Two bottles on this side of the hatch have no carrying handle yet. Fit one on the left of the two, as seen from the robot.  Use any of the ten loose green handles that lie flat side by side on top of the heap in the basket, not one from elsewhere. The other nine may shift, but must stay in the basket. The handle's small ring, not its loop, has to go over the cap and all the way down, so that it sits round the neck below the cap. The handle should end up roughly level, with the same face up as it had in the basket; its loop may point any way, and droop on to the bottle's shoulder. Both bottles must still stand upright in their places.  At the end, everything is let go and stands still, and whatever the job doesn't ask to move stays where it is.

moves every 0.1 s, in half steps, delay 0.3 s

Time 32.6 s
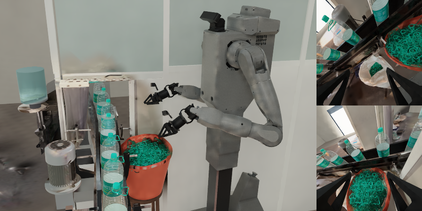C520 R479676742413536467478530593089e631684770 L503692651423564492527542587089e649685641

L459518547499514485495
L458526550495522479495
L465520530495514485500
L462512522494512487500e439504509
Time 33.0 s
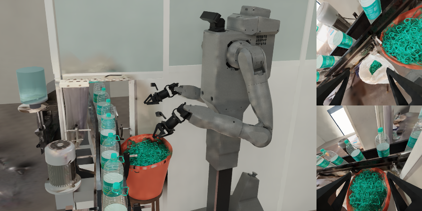C520 R479676742413536467478530593089e631684770 L497697657430572497540542582088e638690649

L463526535492518480500e428500503
L467522543497516484500
L464514540497516486500
L460524534492518480500e426496511
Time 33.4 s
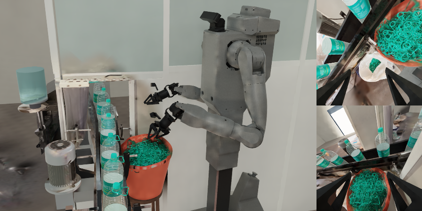C520 R479676742413536467478530593089e631684770 L492700661438579499552541575084e628690648

L469524527496516483500e443502532
L460514534498514489500
L464528555497520480500
L471526536496516483500e443496532
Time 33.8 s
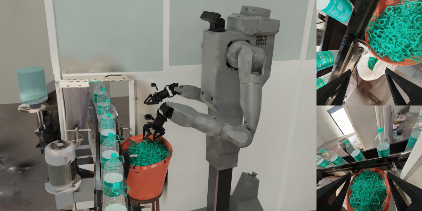C520 R479676742413536467478530593089e631684770 L485707670452588503569535564084e613689647

L461516524494514487500e442496547
L462528544494518481500
L479534556499518480500
L468524539497516484500e444488535
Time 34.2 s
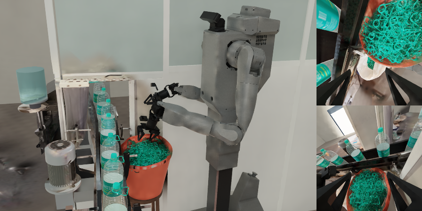C520 R479676742413536467478530593089e631684770 L478711676462592504578530554084e601688652

L462530533494520481500e432482539
L472532528496514483500
L476530542497516484495
L476542542495522479495
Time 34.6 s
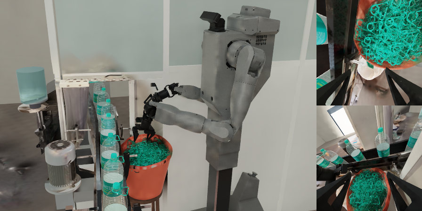C520 R479676742413536467478530593089e631684770 L473718683475597504588521543084e591686657

L481538529496516483500
L481532529497514484500
L485536529497516484500
L486544525496516482500e447470506
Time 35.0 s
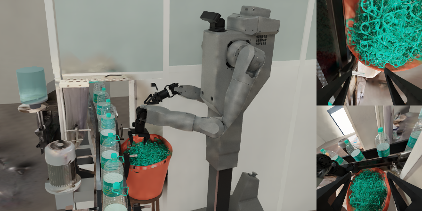C520 R479676742413536467478530593089e631684770 L468726688488599501595511531079e579682661

L492520522500508489500e464478493
L489514511
L487514506
L496524511
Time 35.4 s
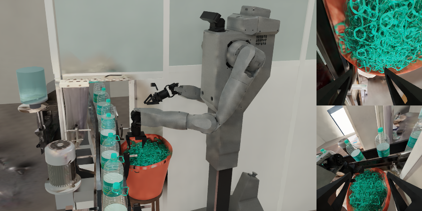C520 R479676742413536467478530593089e631684770 L466734693499600499598501520079e571678664

L502522518e492494499
L502518522e489494494
L500514513
L492510504
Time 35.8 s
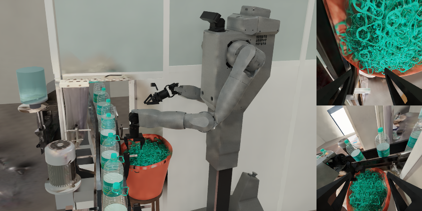C520 R479676742413536467478530593089e631684770 L464737693499600498598502521079e568676664

L495514507
L500512511
L503504516e495496496
L501500513e496496492
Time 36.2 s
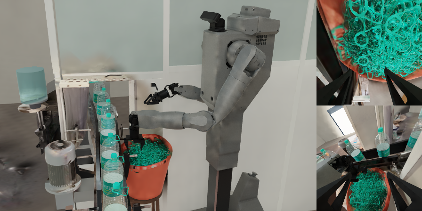C520 R479676742413536467478530593089e631684770 L463740694499600498598501520079e567675663

L500500506
L500500500
hold
L505504504
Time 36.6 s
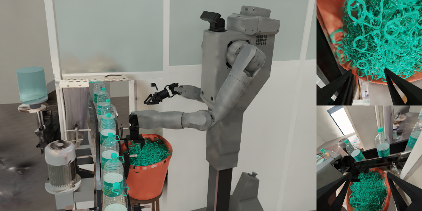C520 R479676742413536467478530593089e631684770 L463741697499600499598501519079e566674663

L503502503
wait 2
L502514501500504500500
L504526500
L506526502500504500500
L507522505501504498500
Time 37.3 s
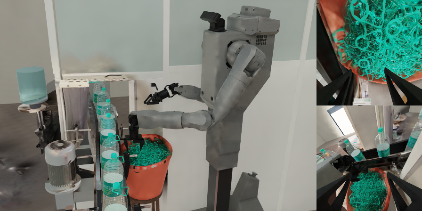C520 R479676742413536467478530593089e631684770 L462740696499600499598501520079e566674663

L504518506
L502516507502504501500e494496493
L502514507e495496492
L502512501501504498500
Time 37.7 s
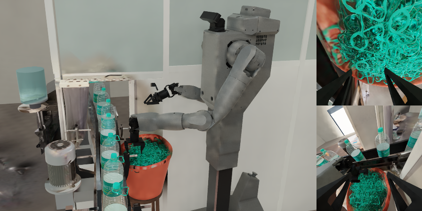C520 R479676742413536467478530593089e631684770 L463745694499600498598501518079e566674664

L498510495
L498514495
L498512495499502502495
L498510495499502504495
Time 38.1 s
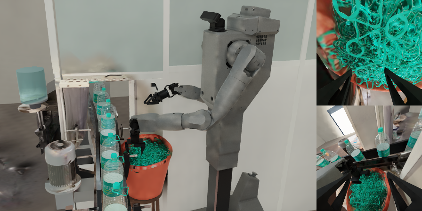C520 R479676742413536467478530593089e631684770 L464748697500600500599500516079e566674664

L498508495499500504493
L500508496497500501493
L500508494497500501493
L502510494497500501493
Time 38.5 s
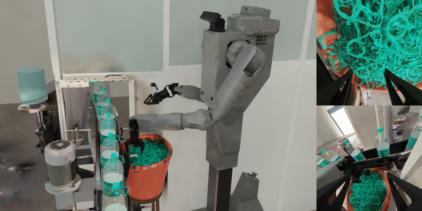C520 R479676742413536467478530593089e631684770 L463748697500600501599500516074e565673664

L502510494497500501493
L502508494498500499493
L504508495498500499495
L504506495500500500495
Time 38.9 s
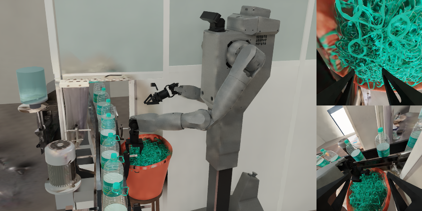C520 R479676742413536467478530593089e631684770 L463748697499600501599501515066e565673664

L504506495500500500506
L504506495
L504506495
L504506495
L504506495
L504506495
L504506495
L504506495
L504506495
L504506495
L504506495
L504506495
L504506495
L502480494
L500456494
L496416492500504500500
L487384500500508504500
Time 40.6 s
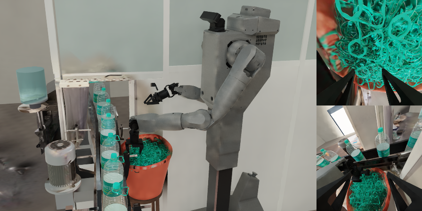C520 R479676742413536467478530593089e631684770 L463748697499600500599501515065e565674663

L478364500502508507500
L477362498502508507500e469462439
L480366497502508505500e462454437
L480366490500508504500
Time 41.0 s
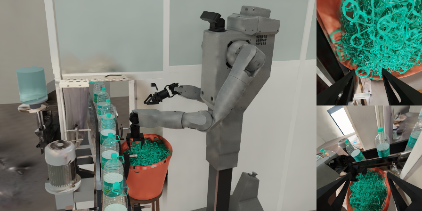C520 R479676742413536467478530593089e631684770 L465734696500600499599500512065e565672657

L474364490502508505500
L476366495502510505500
L471370498502510505500e448428451
L468370499502510505500e441416446
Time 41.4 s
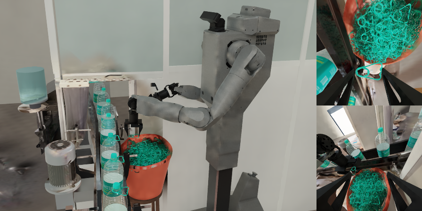C520 R479676742413536467478530593089e631684770 L462713695497600500600503507065e561666648

L462362488500510504500e437406451
L454352481500508504500e438396453
L451352484500508506500
L455358490500510506500e442388466
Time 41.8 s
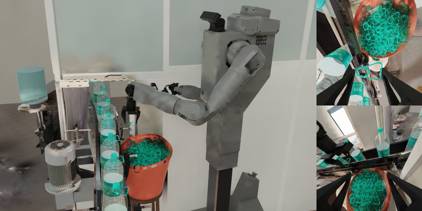C520 R479676742413536467478530593089e631684770 L458690695496600501600504500065e551654640

L472406494500508504500e463424478
L488452498e483462487
L501486498
L507502505
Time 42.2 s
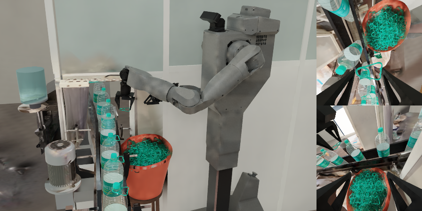C520 R479676742413536467478530593089e631684770 L450666692492600502600508496065e542638633

L508498507
L504492506
L504492508
L502494505
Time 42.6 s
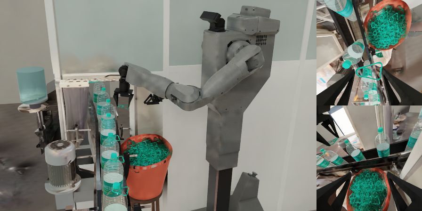C520 R479676742413536467478530593089e631684770 L448663691491600501599509495065e541634632

L502496505
L501496503
hold
hold
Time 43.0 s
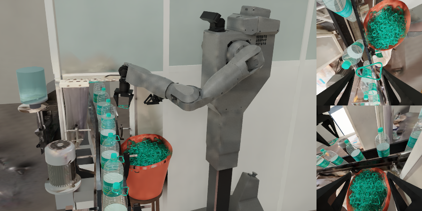C520 R479676742413536467478530593089e631684770 L449663691492600502600508495065e541634632

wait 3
L499502502e497496501
L493506506501502498500e493488502
L486510508499504497500e487474501
L476514506499504497500e480460501
L471512508499504497500e476450502
L463506501e473442503
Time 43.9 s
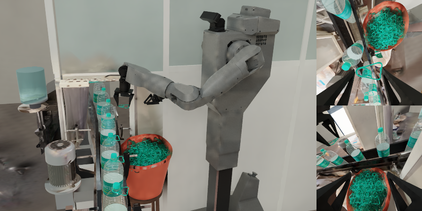C520 R479676742413536467478530593089e631684770 L449664692493600503600507493065e540632632

L458502493e473438503
L455498483e476436502
L453494476499496504500e478438500
L455490472499494504500e482442502
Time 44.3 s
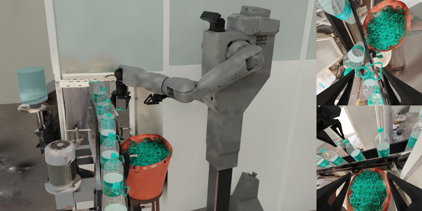C520 R479676742413536467478530593089e631684770 L444668694496600503599504490065e535623632

L459486472499494504500e485448501
L467486475500496506500e489460500
L478490485e494474500
L490496492e497490501
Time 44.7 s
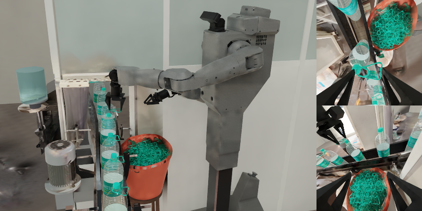C520 R479676742413536467478530593089e631684770 L436669690495600502600505493065e532612632

L497500497
hold
hold
hold
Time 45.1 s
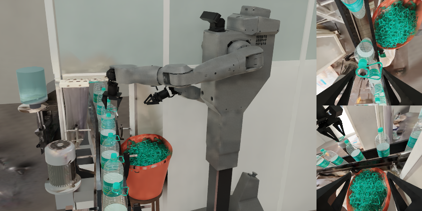C520 R479676742413536467478530593089e631684770 L432667687492600502599508494065e531607632

L498508499
L497514501
L497518501
L497518501
L497512501
L498510499
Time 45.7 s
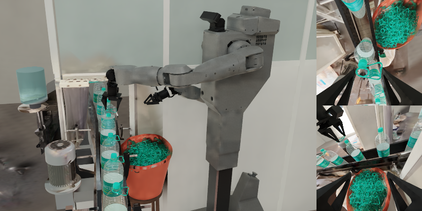C520 R479676742413536467478530593089e631684770 L432668687492600503600508494065e530607632

L498510499
L498508499
L500506500
hold
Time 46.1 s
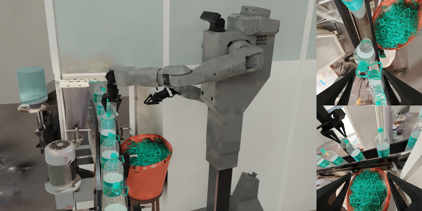C520 R479676742413536467478530593089e631684770 L432670687492600503600508494065e530609633

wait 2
L496508499
L493514497
L494512498
L498512499
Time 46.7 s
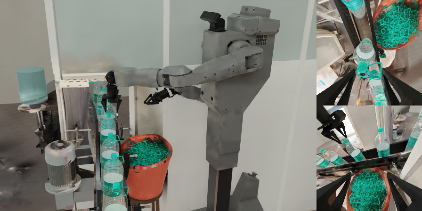C520 R479676742413536467478530593089e631684770 L431671687492600503600508494065e530609634

L500512500
L498514499
L500518500
L500516500
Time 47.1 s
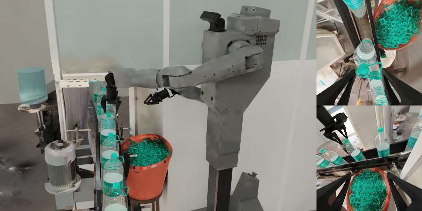C520 R479676742413536467478530593089e631684770 L430673687492600503600508494065e530610635

L500510500
hold
hold
hold
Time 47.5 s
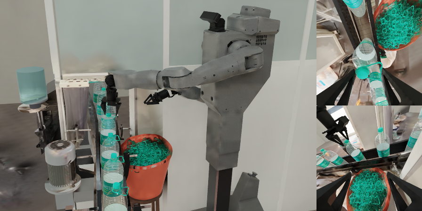C520 R479676742413536467478530593089e631684770 L430675687492600503600508494065e530611635

L499506497
L500512500
L500516500
L502518501
L499518502
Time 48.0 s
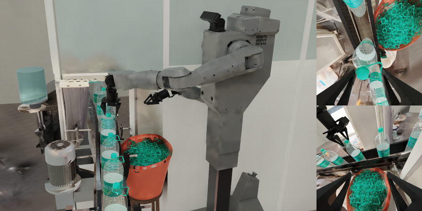C520 R479676742413536467478530593089e631684770 L430676687492600503599508494065e530612636

L499514502
L500508500
Le502512505
Le501510503
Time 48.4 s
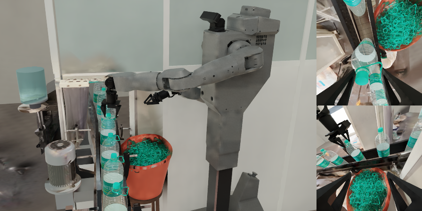C520 R479676742413536467478530593089e631684770 L430679687492600503600508494065e530613636

L503502503
L504502501
hold
hold
